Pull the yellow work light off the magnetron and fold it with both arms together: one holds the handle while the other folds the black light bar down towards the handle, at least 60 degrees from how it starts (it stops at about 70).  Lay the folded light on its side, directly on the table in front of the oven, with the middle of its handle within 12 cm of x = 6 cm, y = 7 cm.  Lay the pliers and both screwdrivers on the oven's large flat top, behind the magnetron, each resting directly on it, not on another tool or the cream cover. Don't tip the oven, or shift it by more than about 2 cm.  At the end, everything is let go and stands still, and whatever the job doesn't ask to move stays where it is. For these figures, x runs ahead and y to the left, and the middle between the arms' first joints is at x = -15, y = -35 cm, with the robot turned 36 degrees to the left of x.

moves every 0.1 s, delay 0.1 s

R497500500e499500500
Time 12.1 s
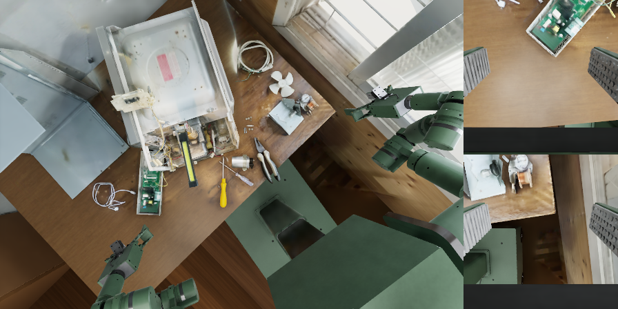C587 R603715308484596523581500559087e636702274 L415715195482596521579501561087e444698147

R488501501e498499501
R476501501501501500500e496498503
R466503499502501500500e494497503
R457506497502501501500e493496503
R451509493502502501500e491495504
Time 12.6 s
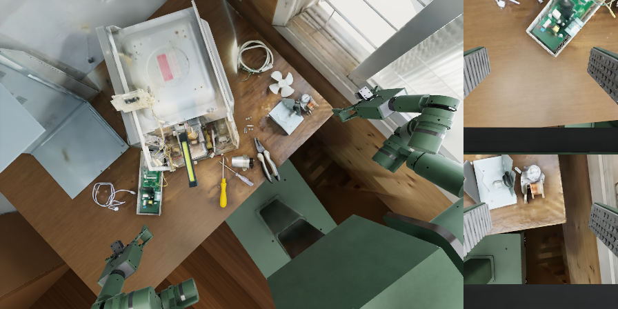C587 R588717308483595525582499557086e633700276 L415715195482596521579501561086e444698147

R447512488503502500500e489494505
R444517483503502500500e488494505
R445523478503502501500e488494504
R449528473503502501500e488494503
R455532470503503501500e487494503
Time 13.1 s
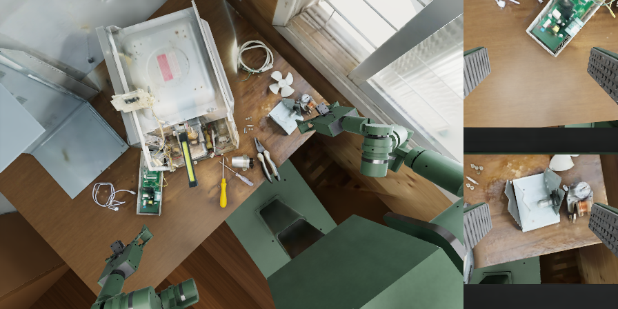C587 R561726299482594531584499553086e628698278 L415715195482596521579501561086e444698147

R460536469503503501500e487494503
R468538471503502500500e487494502
R475539473503502500500e488495501
R481537476503502501500e490496500
R488533480502502501500e492497500
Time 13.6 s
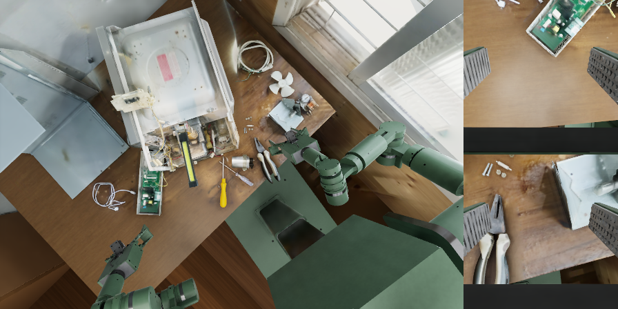C587 R542748281482591537587498549086e621695279 L415715195482596521579501561086e444698147

R492528485502502501500e493497500
R495521490e495498500
R498512495e497499500
R500504498e498500500
hold
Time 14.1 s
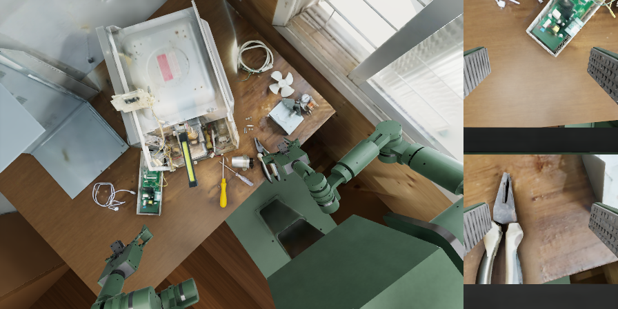C587 R539757276482590539588498547086e617693279 L415715195482596521579501561086e444698147

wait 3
R495500496501500501500e494497501
R485499486502499503500e482489505
R478499477504497505500e470479509
R480502477506497505500e464472510
R486505485507498504500e463470508
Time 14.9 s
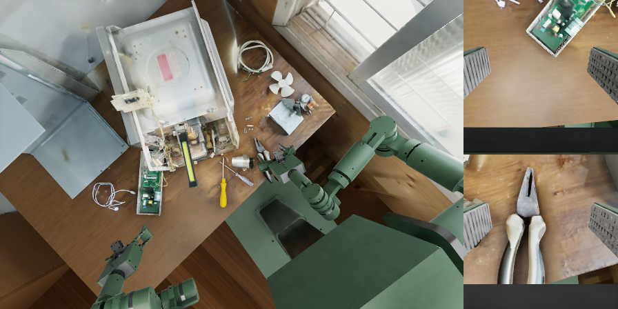C587 R532758267475587543587501549086e609687281 L415715195482596521579501561086e444698147

R493507495507499503500e469473505
R498505501505500502500e481482502
R500501502e493493500
hold
hold
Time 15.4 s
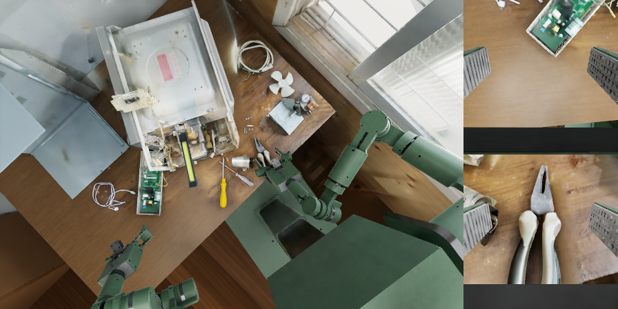C587 R530760266472583548587500549086e599678283 L415715195482596521579501561086e444698147

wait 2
R500506500500500500483
R500512500500501500483
R500514500500501500487
R500513499
R500512500500501499505e504509492
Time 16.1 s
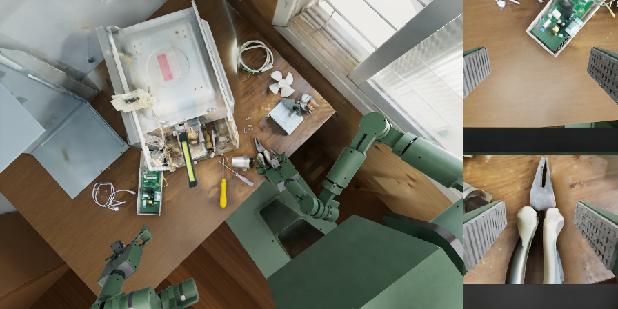C587 R530765266473583549587500549067e600680282 L415715195482596521579501561086e444698147

R500511500e504509492
R501507499
R500505500
R500507500
R500505500
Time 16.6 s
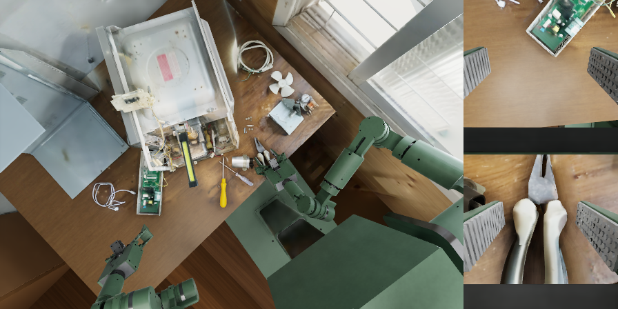C587 R530769266474583549588500548067e601682280 L415715195482596521579501561086e444698147

R500503500
R500503500
R500502500500500500460
R500500500500500500460
R500500500500500501460
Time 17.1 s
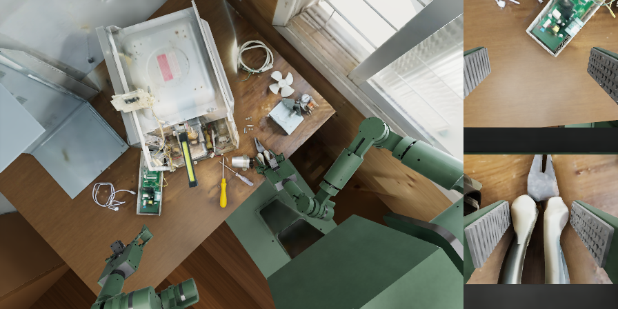C587 R530771266474583549588500548056e601683280 L415715195482596521579501561086e444698147

R500500500500500501460
R500500500500500500460
R500500500500500500460
R500494500
R500488500
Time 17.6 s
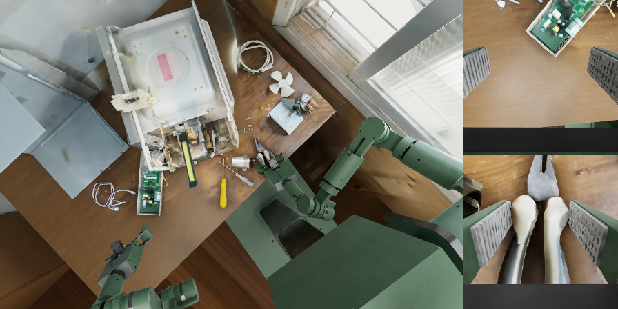C587 R530770266473583549588500548054e601683280 L415715195482596521579501561086e444698147

R499486500
R499486500
R500488500
R500494500
hold
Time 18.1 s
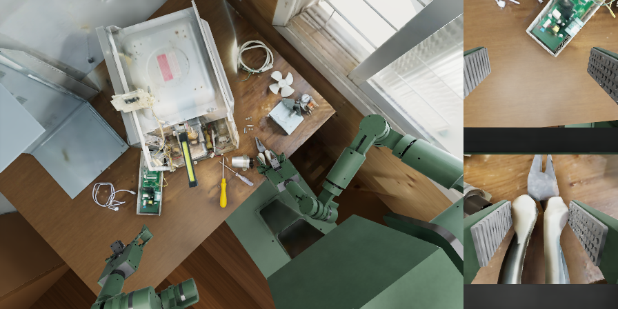C587 R531764266473583549588500548054e600681281 L415715195482596521579501561086e444698147

hold
hold
R498495507e500498502
R493481524501501499490e503491512
R489463544e507483524
R485445559500500500490e513476535
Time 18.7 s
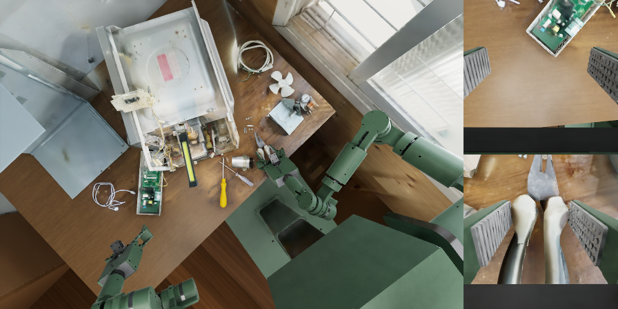C587 R529758273474583549588499548054e602678285 L415715195482596521579501561086e444698147

R484429568500498502490e518470539
R486418568501497504490e521467538
R489413563502496505490e521467534
R493419552503496506490e520470527
R497432539503497506490e517476520
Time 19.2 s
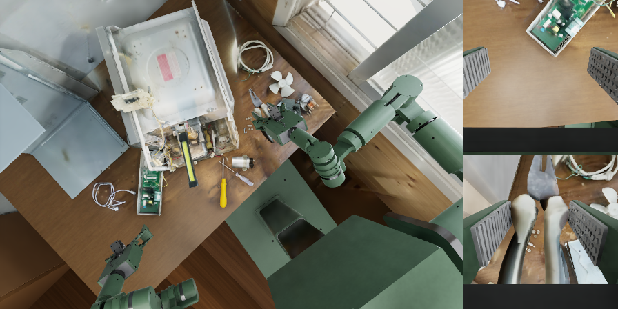C587 R521713309466580550584503553054e611662304 L415715195482596521579501561086e444698147

R500458522502497504490e511486511
R500484508e505495504
R500497502
hold
hold
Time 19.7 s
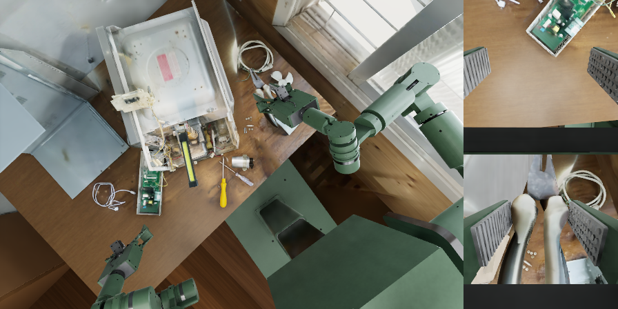C587 R521703315462578550583505556054e614657308 L415715195482596521579501561086e444698147

hold
R496498500e497500499
R484493501500498502490e493500497
R469486503501495504490e489501494
R456479504501494505490e482501491
R446474504501493507490e477501488
R440469506503491508490e476501485
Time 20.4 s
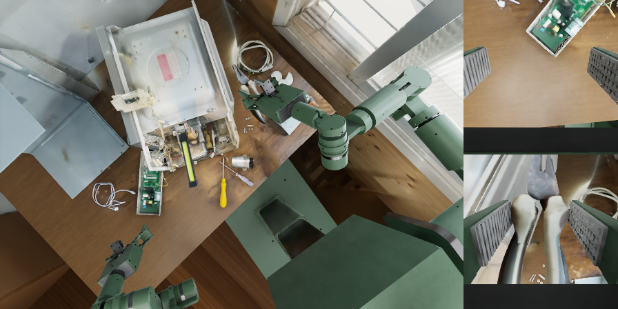C587 R505695316453574548578509562054e609657305 L415715195482596521579501561086e444698147

R439467507504490507490e473501482
R441469508504491506490e472501480
R441471508504491506490e471501477
R445476507505490505490e473501475
R451485506506490504490e475501475
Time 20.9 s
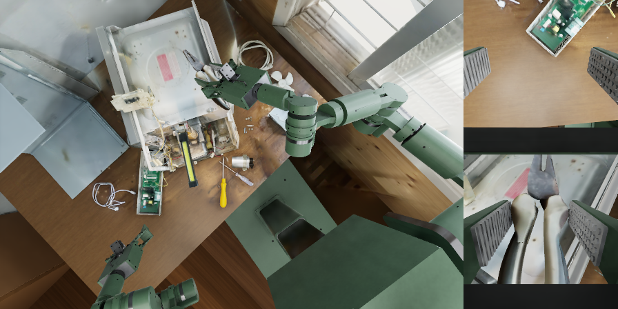C587 R469677321434563542561512578054e593658293 L415715195482596521579501561086e444698147

R456493503506491502490e476501474
R462500500505492500490e477499473
R467506497505492500490e481499475
R473510495505492499490e485500479
R480512493504494498490e487499482
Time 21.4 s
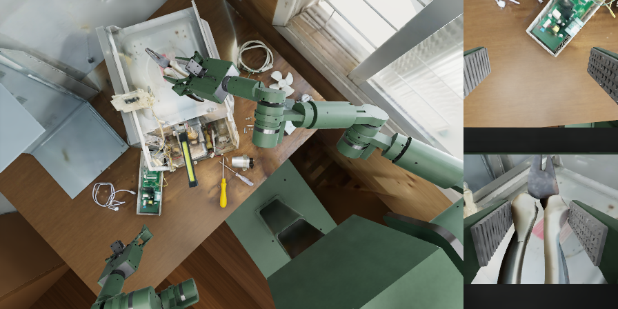C587 R451677322427558538549504587054e583658282 L415715195482596521579501561086e444698147

R485509493503496499490e491499486
R491506495502497499490e495500492
R497503498e498500497
hold
hold
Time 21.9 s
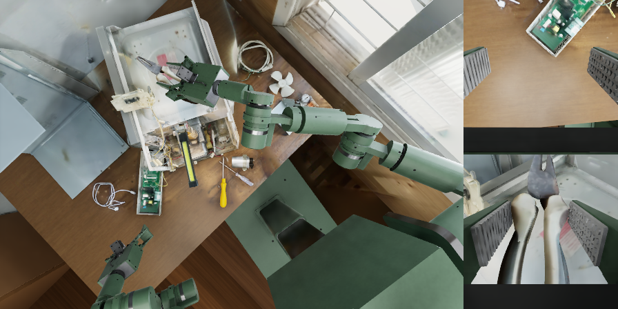C587 R446681320427558536544500590054e579657276 L415715195482596521579501561086e444698147

hold
hold
R500506500499500500505
R500512500499500499500
R500514500
R500514499499500498500
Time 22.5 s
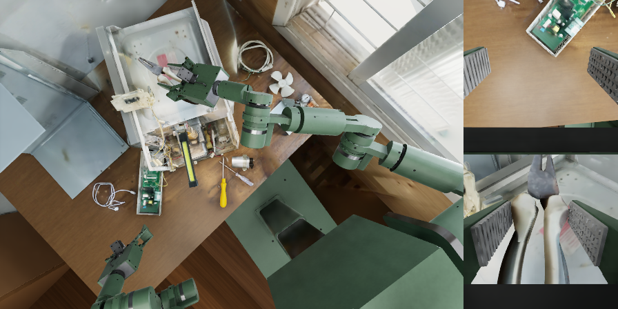C587 R446684320427558535543500590054e579658276 L415715195482596521579501561086e444698147

R501514500
R500508500
R500510500500500499500e501497504
R500513500499500498500e501496504
R501514501
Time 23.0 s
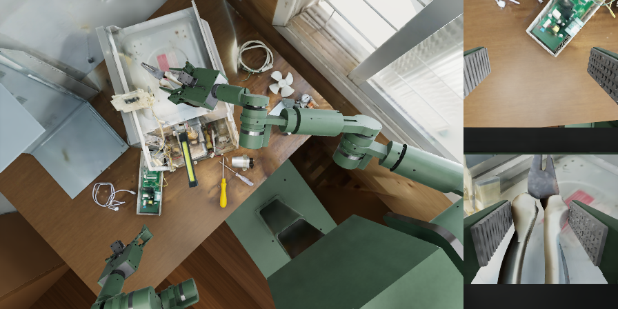C587 R446691320429561534544500590054e579658275 L415715195482596521579501561086e444698147

R500513500499500498500
R501513500
R500509500
R500509500
R501509500
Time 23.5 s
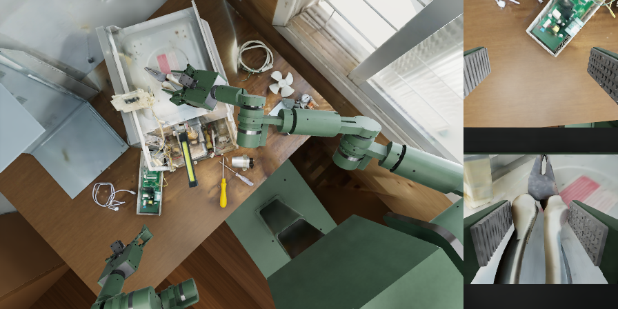C587 R445696320430562534543500590054e579658275 L415715195482596521579501561086e444698147

R501507500
R500505500
R500503500500500500514e501497503
R500501500500500499513e501496504
R501500501500500499511
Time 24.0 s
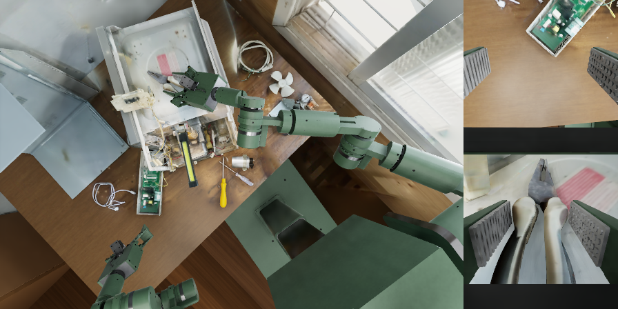C587 R446699320430563534543500590059e580659275 L415715195482596521579501561086e444698147

hold
hold
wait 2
R500494500501500502500
R500488500502500504500
R500487500502501505500
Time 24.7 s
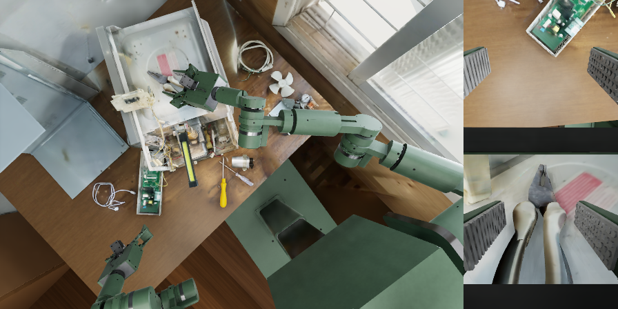C587 R446697320429561534543499590065e580659276 L415715195482596521579501561086e444698147

R500488500501501504500
R500490500500500502495
R500489501500500500495
R500493501500500500495
R500498500500500500489
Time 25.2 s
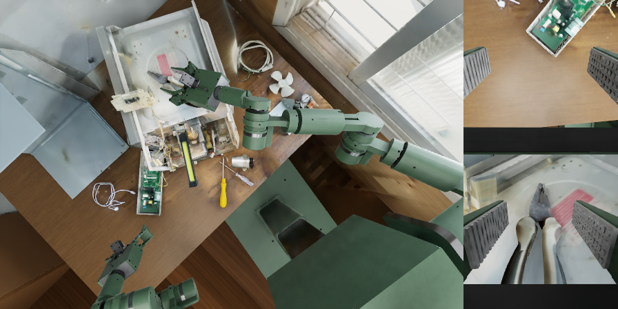C587 R445690320426557536544500590060e582661278 L415715195482596521579501561086e444698147

R500501500500500500489
R500500500500500500489
hold
hold
hold
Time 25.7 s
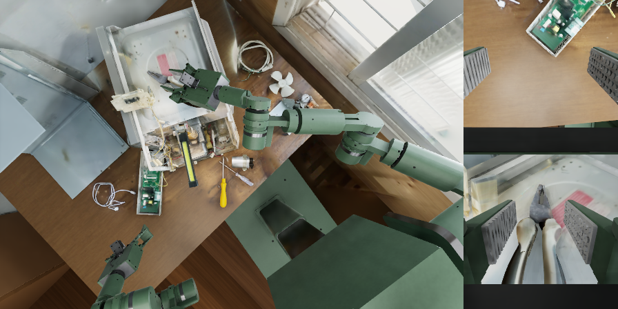C587 R446691320426558536544500590046e582661279 L415715195482596521579501561086e444698147

R501499499e501501501
R503496498498500501500e504502505
R505493496495501503500e507503509
R509491494493502503500e511504513
R513490491491502503500e514504516
R517489487490501504500e518505519
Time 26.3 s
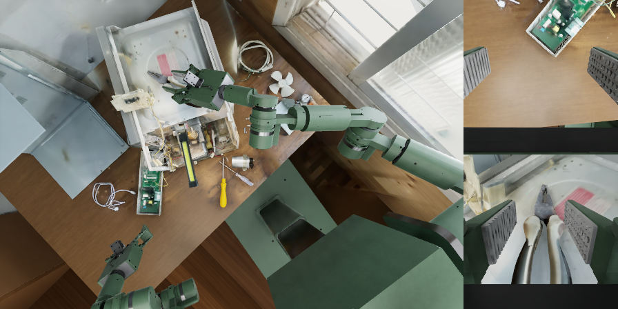C587 R449686316425558531545512588046e587662284 L415715195482596521579501561086e444698147

R522490483489501503500e521506521
R527492479488501502500e523505522
R531494476489500502500e525505522
R537498471489500500500e528505522
R542503468488499498500e529504521
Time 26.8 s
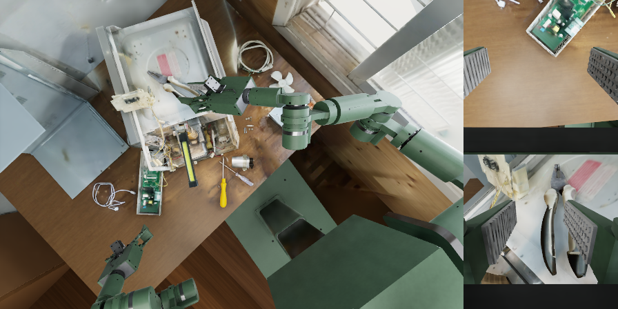C587 R463683305423560520546530584046e598664294 L415715195482596521579501561086e444698147

R546505466489499497500e530504519
R551509465490499496500e531503518
R553513465492498495500e531502517
R554515467493499493500e529501514
R553515468494499493500e527500512
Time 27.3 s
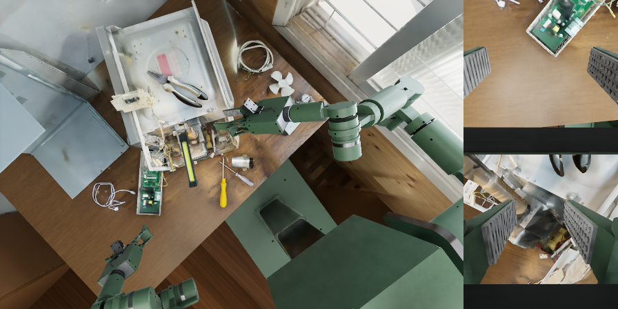C587 R490688286428569506547542578046e613666304 L415715195482596521579501561086e444698147

R551515472495498494500e526501510
R546515477496499494500e523501508
R538513482497500494500e517499506
R528509487498499496500e513499504
R516505493e509500502
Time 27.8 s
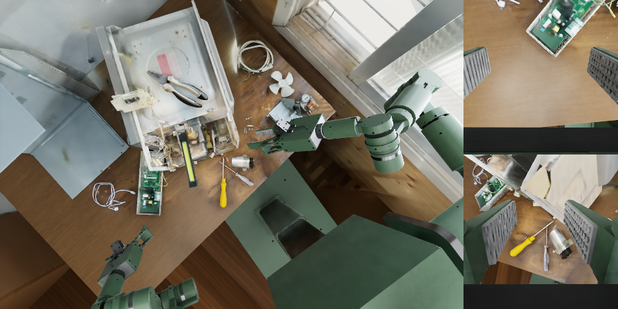C587 R514695273436577499550543575046e625666308 L415715195482596521579501561086e444698147

R506502498e503500501
hold
hold
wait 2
R498503498499501499500e496500499
R493512493496503497500e489502496
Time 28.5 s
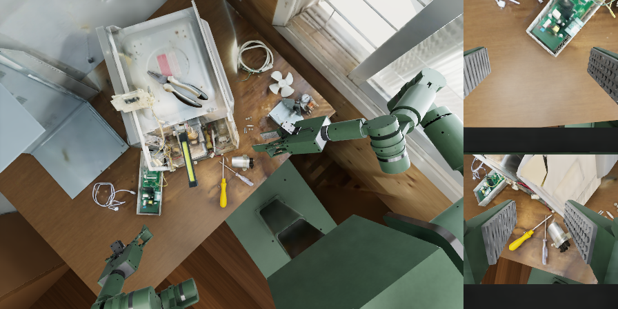C587 R517696272437578498551543575046e626666308 L415715195482596521579501561086e444698147

R486524487494504494500e481504492
R480536480492506492500e473506487
R477545473490509491500e467508482
R476553467490511489500e462509476
R476558463492512487500e458508470
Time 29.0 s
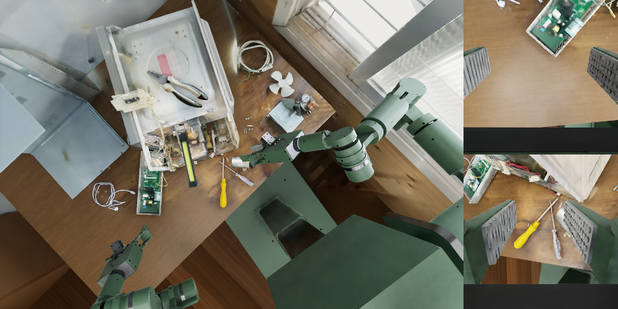C587 R508714262448585494566545560046e613668301 L415715195482596521579501561086e444698147

R478559460493512487500e457507464
R480558459495513489500e459506460
R483554460498514490500e460504456
R485547464501514491500e463501454
R485540467502514493500e466499452
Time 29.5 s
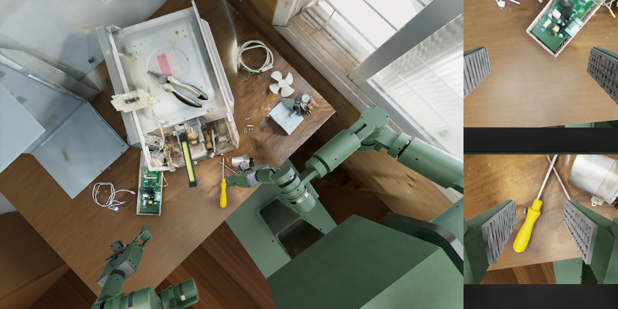C587 R497745241466594497587532536046e592671281 L415715195482596521579501561086e444698147

R486530472503513496500e473497455
R486522478504512499500e478496458
R486514481504510500500e483495461
R488508486504508501500e486495467
R490504490503506501500e491495476
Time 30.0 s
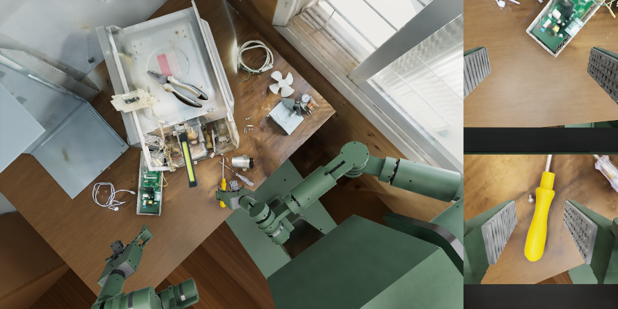C587 R489759229471595510595527516046e579670259 L415715195482596521579501561086e444698147

R494501495501504501500e495497485
R498500497e499499495
hold
hold
hold
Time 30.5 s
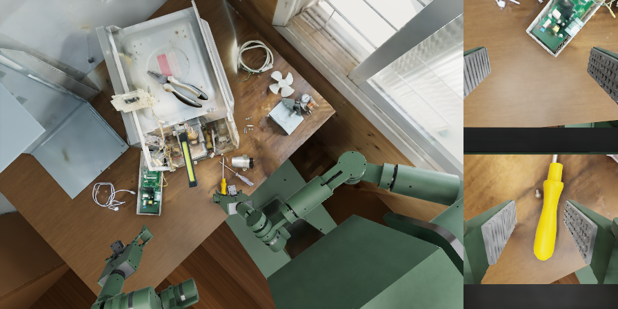C587 R487759227471595513595528512046e577669253 L415715195482596521579501561086e444698147

hold
R500506500500500500492
R500512500500500500492
R500514500501501499494
R500513500
R501511499
R501510500500501500500
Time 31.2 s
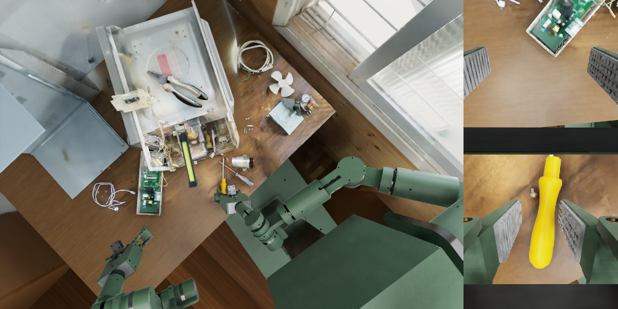C587 R487765227471595514596527511036e577670250 L415715195482596521579501561086e444698147

R500506500
R500505500
R500507500
R501505500
R501503500
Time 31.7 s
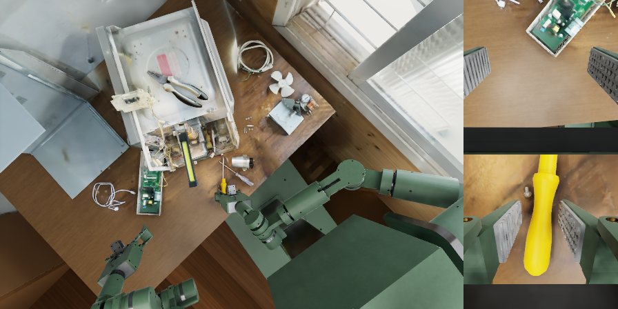C587 R487769227472595515596527510036e578671248 L415715195482596521579501561086e444698147

R500503500
R500502500500500500463
R500501500500499500463
R500500500500499500475
R500500500500500500480
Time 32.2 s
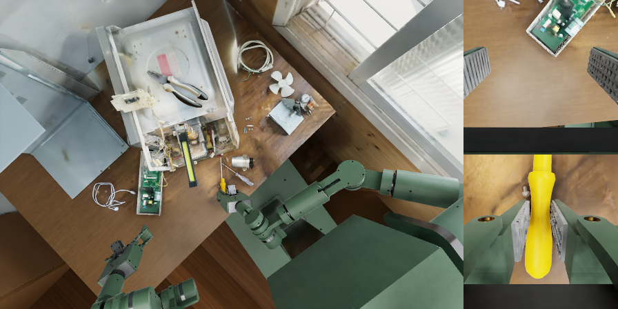C587 R487770227471595514596527511020e578672248 L415715195482596521579501561086e444698147

R500500500500500500480
R500500500500500500480
R500494500
R500488500
R500486500
R500486500
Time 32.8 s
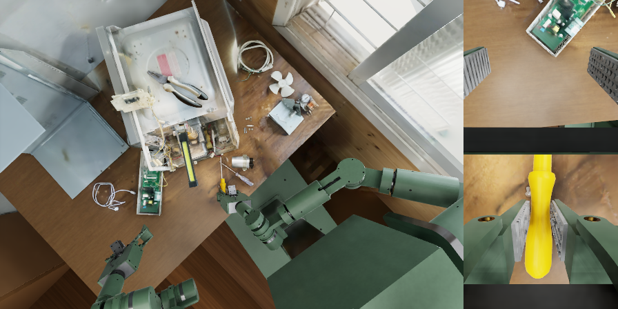C587 R487766227472595514596527511020e578671249 L415715195482596521579501561086e444698147

R499488500
R499494500
hold
hold
hold
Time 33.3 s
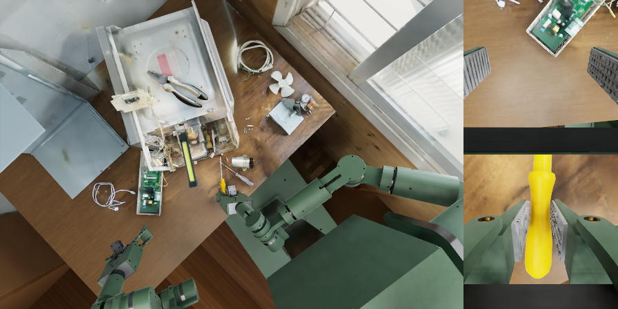C587 R487763227471595514596527511020e577670251 L415715195482596521579501561086e444698147

R501500499500499500490e501501502
R503499496499496500490e503503506
R506497492497492499490e506505512
R509494489496488499490e508507517
R509490488495485500490e511509521
R510483488495482502490e515511524
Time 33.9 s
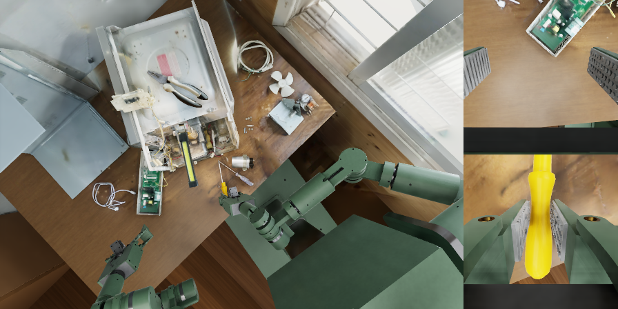C587 R490760223471595505593527524020e580672257 L415715195482596521579501561086e444698147

R510475490495481504490e518512527
R508468494495480506490e521512528
R507460500496479509490e524512530
R507452507498479512490e528512531
R507446514501479515490e530511530
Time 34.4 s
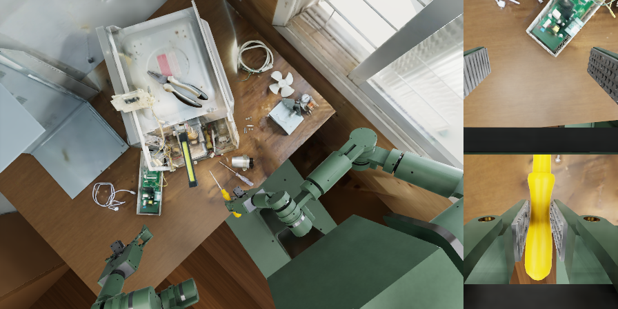C587 R495743219461591485574540554020e591678271 L415715195482596521579501561086e444698147

R509442521503481517490e532510528
R511440526505483518490e533509526
R513440530508484519490e533507524
R516441531510486519490e533506521
R518446531511489517490e530504518
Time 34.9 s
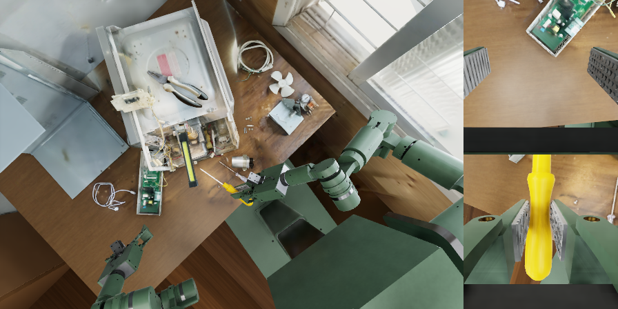C587 R501708234438575476530551581020e609683286 L415715195482596521579501561086e444698147

R519451529511491516490e528503515
R518458526511492514490e526503512
R517466521510494511490e521501509
R513475515508496508490e515501507
R508486509505498505490e509501504
